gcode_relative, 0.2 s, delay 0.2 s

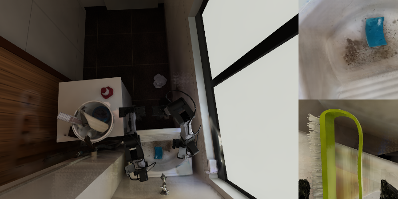R 433 -146 33, 26 -46 -84, -94 -33 -11, 66. L 296 222 126, 43 -12 -89, -25 -97 2, 94. Camera 133 -2 1228, -20 1 -98, 5 100 0

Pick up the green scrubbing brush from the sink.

T1 G91 G1 X-0.5 Y-0.5 Z0.2 A0.0 B0.2 C0.0 S48.1
T2 G91 G1 X0.0 Y0.0 Z0.0 A0.0 B0.0 C0.0 S93.7
